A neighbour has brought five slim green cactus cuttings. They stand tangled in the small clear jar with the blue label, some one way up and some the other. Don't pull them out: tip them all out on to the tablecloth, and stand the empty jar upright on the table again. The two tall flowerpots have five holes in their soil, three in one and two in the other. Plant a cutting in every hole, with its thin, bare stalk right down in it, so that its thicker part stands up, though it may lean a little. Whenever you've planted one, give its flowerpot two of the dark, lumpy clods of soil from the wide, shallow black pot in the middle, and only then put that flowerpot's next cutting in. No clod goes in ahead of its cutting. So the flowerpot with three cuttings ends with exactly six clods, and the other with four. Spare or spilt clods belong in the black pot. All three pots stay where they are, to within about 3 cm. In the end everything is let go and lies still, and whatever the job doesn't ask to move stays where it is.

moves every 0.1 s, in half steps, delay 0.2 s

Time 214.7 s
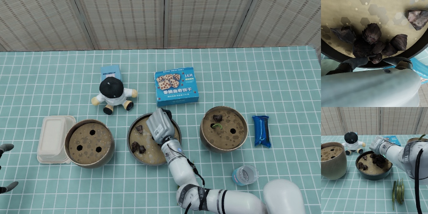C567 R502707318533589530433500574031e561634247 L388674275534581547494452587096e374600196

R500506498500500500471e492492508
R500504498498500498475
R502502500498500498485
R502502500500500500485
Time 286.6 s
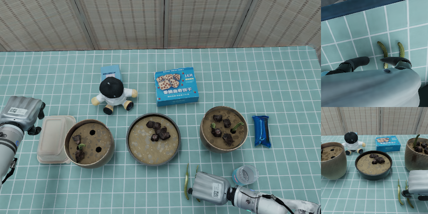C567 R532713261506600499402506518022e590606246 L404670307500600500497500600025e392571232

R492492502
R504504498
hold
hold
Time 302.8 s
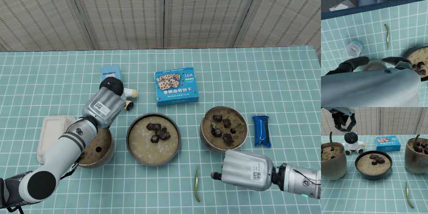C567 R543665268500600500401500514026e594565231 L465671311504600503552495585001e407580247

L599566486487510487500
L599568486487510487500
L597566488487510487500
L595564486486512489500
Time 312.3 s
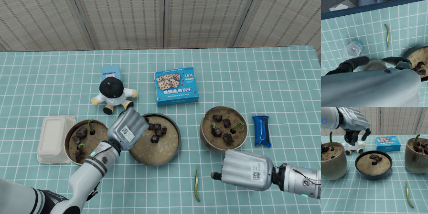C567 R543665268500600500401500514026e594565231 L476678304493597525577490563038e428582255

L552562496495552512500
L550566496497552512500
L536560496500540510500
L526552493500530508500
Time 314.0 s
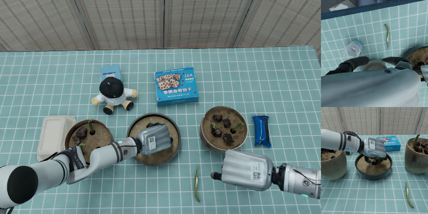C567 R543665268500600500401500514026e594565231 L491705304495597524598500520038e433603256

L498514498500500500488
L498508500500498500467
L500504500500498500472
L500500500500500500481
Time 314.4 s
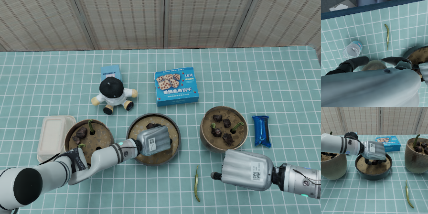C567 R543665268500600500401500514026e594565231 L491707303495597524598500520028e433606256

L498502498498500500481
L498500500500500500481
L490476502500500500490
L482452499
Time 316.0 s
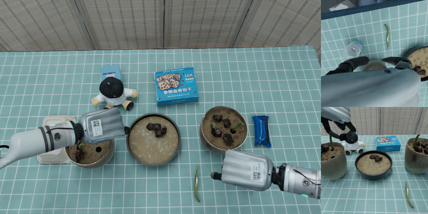C567 R543665268500600500401500514027e594565231 L459667299498600509597500526025e416567247

hold
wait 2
L470492495496498500490
L442484491492496500490
L430482493494496500490
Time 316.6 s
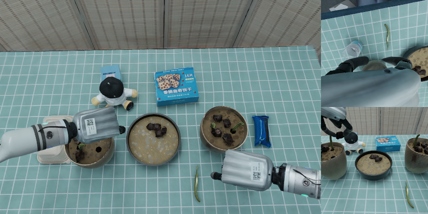C567 R543665268500600500401500514027e594565231 L456666299499600508597499526025e414567246

L434500491494498498490
L432518491492498498490
L450520492494498500490
L472536493
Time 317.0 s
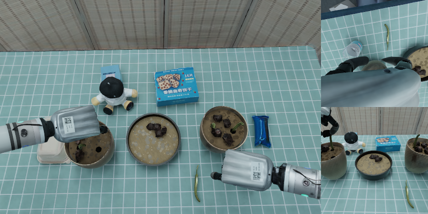C567 R543665268500600500401500514027e594565231 L442665298499600503596500528025e410569245

L480558495496500498490
L478572493
L488564495
L496556498
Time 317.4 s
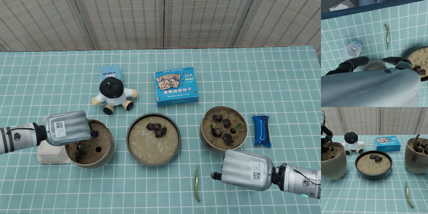C567 R543665268500600500401500514027e594565231 L436675297500600501596500529024e407578247

L500540502
L500528500
L500512502500500500520
L498504502500500500520
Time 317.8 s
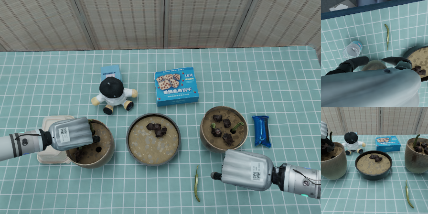C567 R543665268500600500401500514027e594565231 L436684296500600500596500528024e406586248

L498500502500500500516
L500500500500498500505
hold
hold
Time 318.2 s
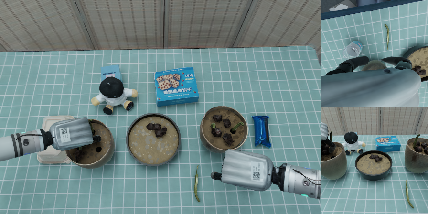C567 R543665268500600500401500514027e594565231 L436685296500600500596500529033e406587248

hold
L500484502
L500466500
L500446500
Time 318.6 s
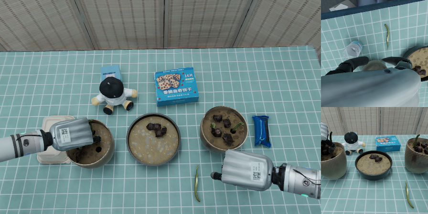C567 R543665268500600500401500514027e594565231 L436684297500600500596500529033e406585248

L500436498
L500458500
L500488496
L500502494
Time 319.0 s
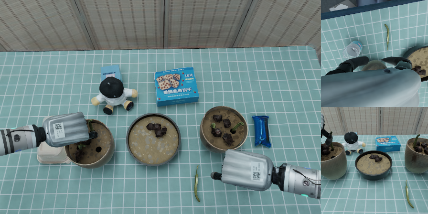C567 R543665268500600500401500514027e594565231 L436673297500600502596500529033e406578247

hold
hold
hold
R486534491506490500490 L488468489498496500500
R473568483512482501490 L479434481498492500500
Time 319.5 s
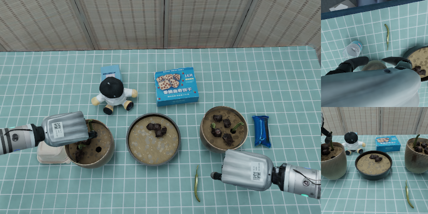C567 R543665268500600500401500514027e594567233 L436673297500600501596500529033e406575245

R463592472512480501500 L459442470502486500500
R459598472512478501500 L446468458502482500500
R457600472512478503500 L426512445498476500500
R459600472514478503500 L420538442500472500500
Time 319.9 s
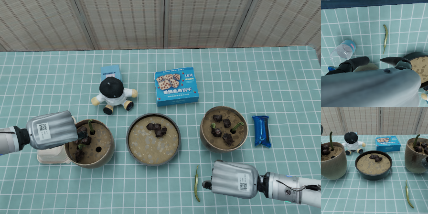C567 R537682264500599511400500499022e596580238 L429663290500600500593500537033e403568240

R461600472512478501500 L434542447498476500500
R461598474512478501500 L450528462498480500500
R469576483510484500500 L475512483500490500500
R479558485506490500500 L492504494
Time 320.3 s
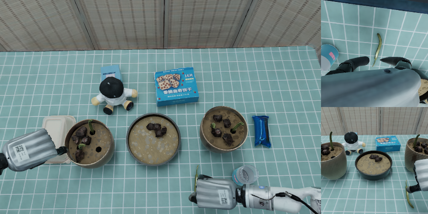C567 R529702260497598521401500483022e595599242 L416670281500600500586500551033e397568235

R490528494504494500500
R496510496
hold
hold
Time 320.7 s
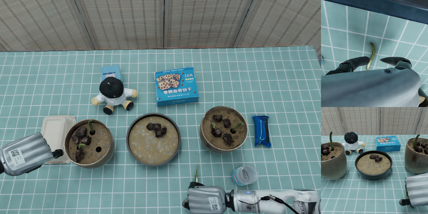C567 R526709258495597524402501478022e593608243 L414671280500600499585501553033e396569234

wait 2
R502518500
R502536500
R500536498
R498526498
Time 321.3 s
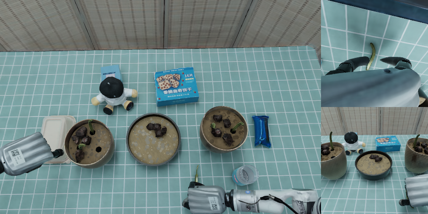C567 R527712258495597524402501478022e592611243 L415671280500600500585500553033e396569234

R500518500
R500514500
R500510500498500500492
R500510498498500500492
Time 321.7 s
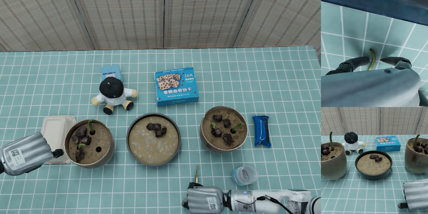C567 R526716258495597524403501478022e591616242 L415671280500600500585500553033e396569234

R500506498500500500487
R500502498500502500490
hold
hold
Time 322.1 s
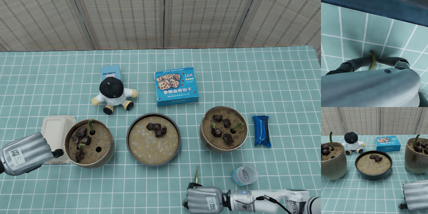C567 R526717258495597523402500478005e590617242 L415671280500600500585500553033e396569234

hold
R490480508496502504500
R479458511490504506500
R457434522481510511500
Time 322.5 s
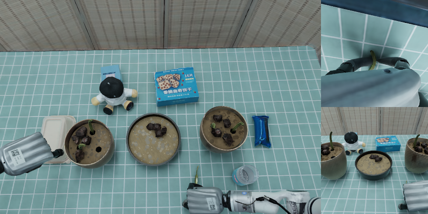C567 R526717258495598522402500479005e590615243 L415671280500600500585500553033e396569234

R443424525473514515500
R437422531471514517500
R435424529471512517500
R461454518485506511500
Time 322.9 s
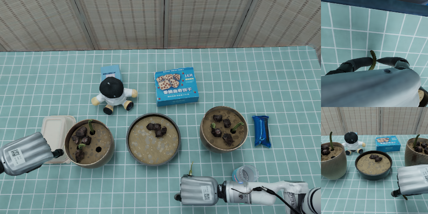C567 R516703262487599504401487489005e588609247 L415671280500600500585500553033e396569234

R486484507
hold
hold
hold
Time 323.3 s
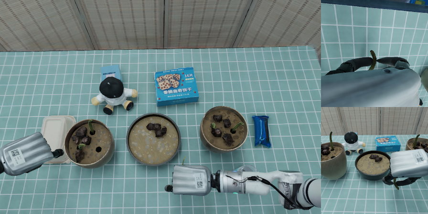C567 R511697265482598498402482493005e586605249 L415671280500600500585500553033e396569234

R476470509488508509500
R449438520475514517500
R426416533469520525500
R420414534467522529500
R418416536465522528500
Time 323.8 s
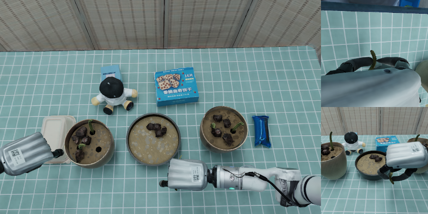C567 R503687267471595484404472506005e584604250 L415671280500600500585500553033e396569234

R416418536463522528500
R414422536463524530500
R412426534463524530500
R412430532461524530500
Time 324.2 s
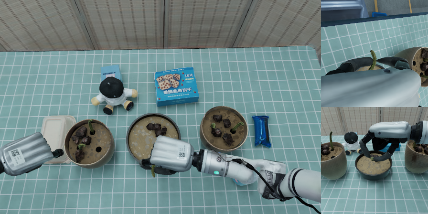C567 R486671275449579467415458532005e580603253 L415671280500600500585500553033e396569234

R412432534459524530500
R412440532459524530500
R412444532459524530500
R413458530459522530500
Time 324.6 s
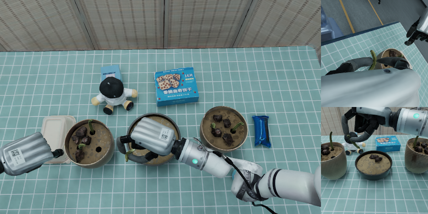C567 R469657282427555459433454558005e575608254 L415671280500600500585500553034e396569234

R412468532459524532500
R423500529463522528500
R431522523467518525500
R457544514481510513500
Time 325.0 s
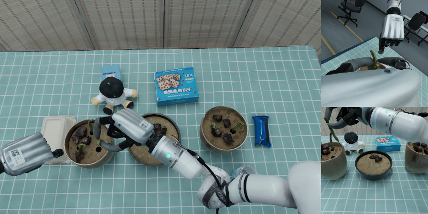C567 R452652289412526461453462580005e565618254 L415671280500600500585500553034e396569234

R478550505492504508500
R494534502
R496512496
hold
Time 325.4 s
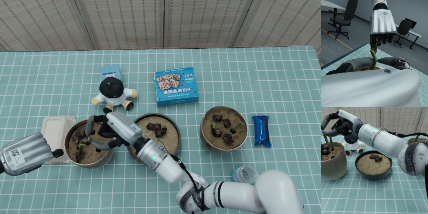C567 R446660291409517463460467585005e557628252 L415671280500600500585500553034e396569234

hold
hold
R498510500
R496520498
R496530496
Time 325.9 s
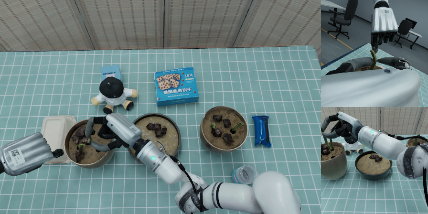C567 R446660291408516464460466585005e556629251 L415671280500600500585500553034e396569234

R498530498
R500530498
R500530498
R500526498
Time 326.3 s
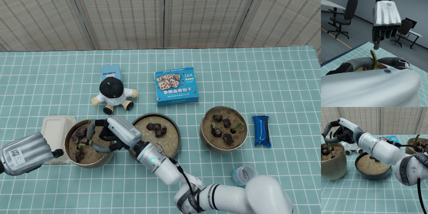C567 R446666291408516464460466585005e554632250 L415671280500600500585500553034e396569234

R500520498
R500508498500500498524
R500502498500500498524
R500500500500500500514
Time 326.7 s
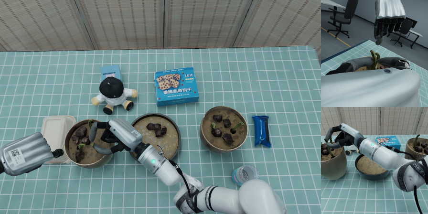C567 R446670290409517463460466585007e551634248 L415671280500600500585500553034e396569234

R500500502500500500505
hold
hold
hold
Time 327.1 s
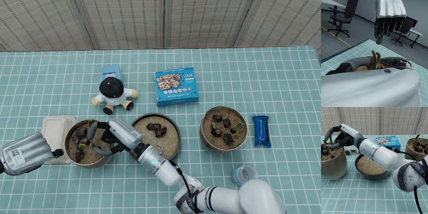C567 R446670290409517464460467585018e553634248 L415671280500600500585500553034e396569234

R520488499
R536480498
R538482502
R530462499e533464517
R528440497e541450522
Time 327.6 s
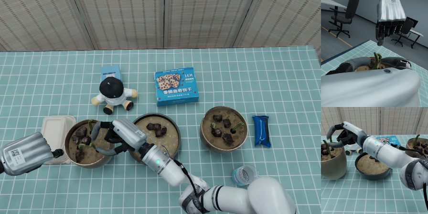C567 R451667290409517463459466585018e557631250 L415671280500600500585500553034e396569234

R518454501
R508484502
hold
hold
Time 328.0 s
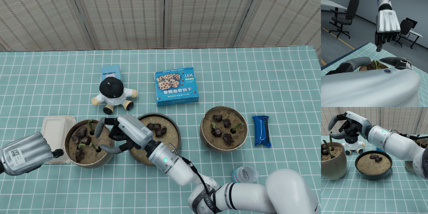C567 R454659289409517463459466585018e563625252 L415671280500600500585500553034e396569234

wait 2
R518516509511496486500
R533530515523492471500
R543538524534490461500
R545540522536488458500
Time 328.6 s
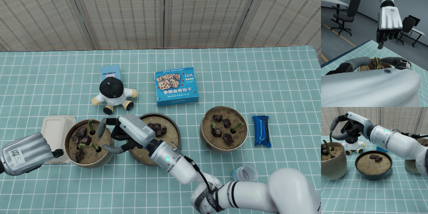C567 R458663291412529463454464581018e564622253 L415671280500600500585500553034e396569234

R547540522536488458519
R547540522534488457519
R547542522534488457511
R547540524534488457500
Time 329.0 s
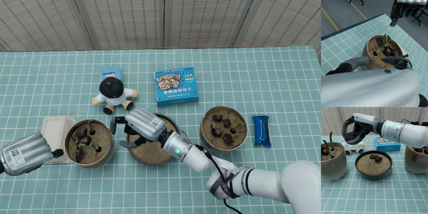C567 R466670295426558467439462569029e567614256 L415671280500600500585500553034e396569234

R547540522534488457500
R545540522534488457500
R545542520534488457500
R545542520534488457500
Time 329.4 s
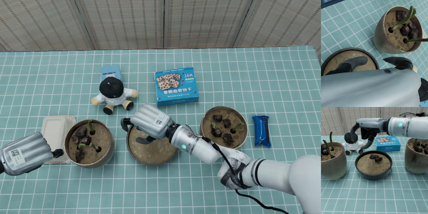C567 R476679300450585480423468554033e568606257 L415671280500600500585500553034e396569234

R545542520532488457500
R545542520532488459500
R543542520532488459500
R543546518530490459500
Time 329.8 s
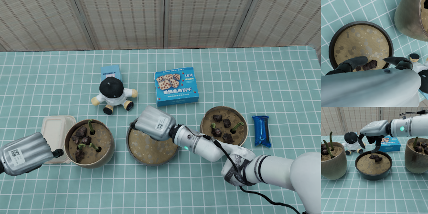C567 R486688305480598501410482540033e567602258 L415671280500600500585500553034e396569234

R531538513523492469500
R524534507515494479500
R510518502508496490500
R502506500
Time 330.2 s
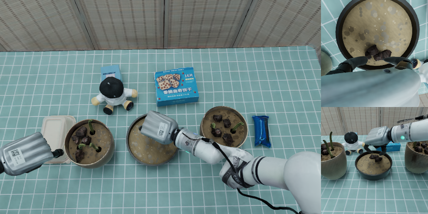C567 R495696309506597522405499531033e565601259 L415671280500600500585500553034e396569234

hold
hold
hold
R500522500
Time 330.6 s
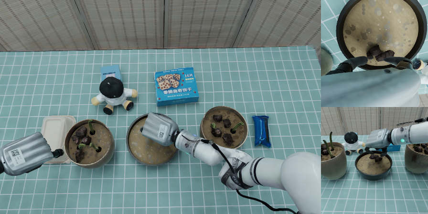C567 R495697309507597523405500531033e564603259 L415671280500600500585500553034e396569234

R500544500
R500548498
R498536500
R498522500
R500518498
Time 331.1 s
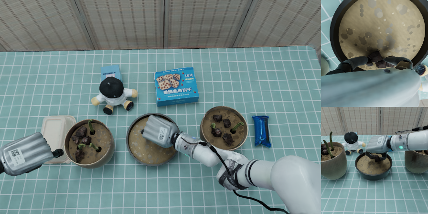C567 R495704309507597523405500531033e562608258 L415671280500600500585500553034e396569234

R500512500500500500490
R500510500500500500490
R500506500500500500470
R500502500500500500474
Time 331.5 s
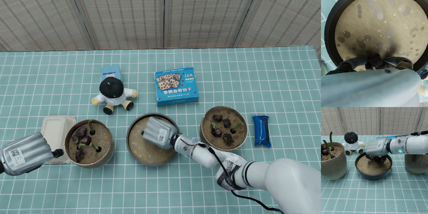C567 R495708309507597523405500531030e561612258 L415671280500600500585500553034e396569234

R500500500500500500487
R500500500500500500487
R500500500500500500487
R496476498
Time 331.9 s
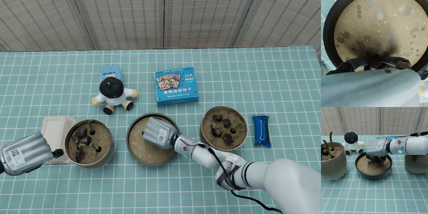C567 R495708309507597523405500531018e562610258 L415671280500600500585500553034e396569234

R492452498
R470422497498504504490
R456408492498506506490
R441404487498506510490
R437412485498506510490
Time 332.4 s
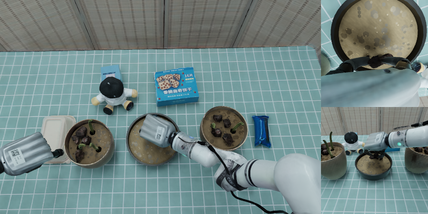C567 R490695308507597523405499532018e561602259 L415671280500600500585500553034e396569234

R427418483497506512490
R421422482497506512490
R415430480497506512490
R411434480497506512490
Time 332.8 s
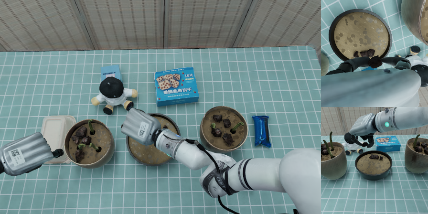C567 R477679305501598521407493537018e555591260 L415671280500600500585500553034e396569234

R405448478497508514490
R399462475497508514490
R409496474497506512490
R421518480498506510490
